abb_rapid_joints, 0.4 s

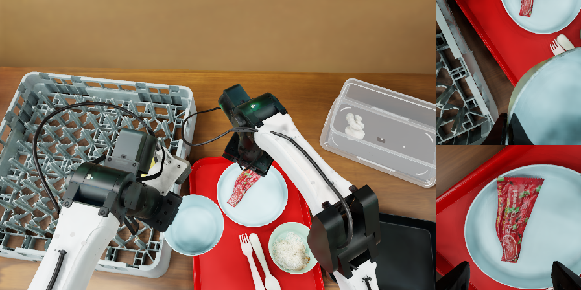R joints 31 135 127 -79 1 57, 400 -12 116, 2 2 -100, -46 -89 -3, 60. L joints -11 80 76 -74 14 15, 255 152 220, 14 -28 -95, -47 -86 19, 4. Camera 65 38 891, 45 3 -89, 2 -100 -2
T_ROB_R: MoveAbsJ [30.5,135.2,126.6,-79.2,0.8,57.1], vmax, fine, tool0;
T_ROB_R: g_MoveTo 59.7;
T_ROB_L: MoveAbsJ [-11.0,80.2,75.5,-74.1,13.5,14.6], vmax, fine, tool0;
T_ROB_L: g_MoveTo 3.7;

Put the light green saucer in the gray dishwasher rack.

T_ROB_R: MoveAbsJ [32.3,135.7,119.1,-72.7,1.1,62.0], vmax, fine, tool0;
T_ROB_R: g_MoveTo 60.0;
T_ROB_L: MoveAbsJ [7.9,94.5,94.2,-75.4,10.3,1.4], vmax, fine, tool0;
T_ROB_L: g_MoveTo 0.2;
